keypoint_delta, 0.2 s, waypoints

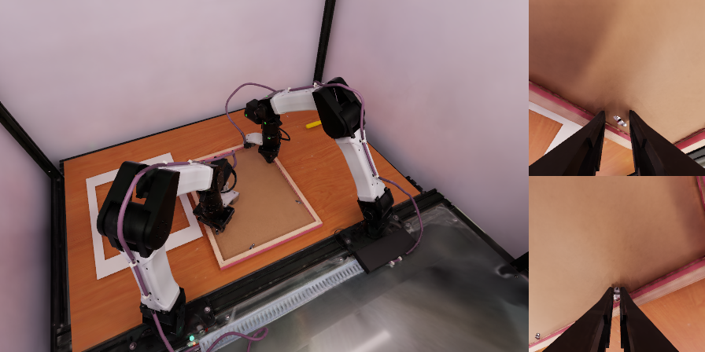R 19 759 732, -1 100 0, 22 0 98, 7. L -144 759 449, 0 100 1, 89 0 -45, 29. Camera 782, 0 76 65, 100 0 0

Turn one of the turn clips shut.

R500500500502500507498500493 L498503496494500504502500488
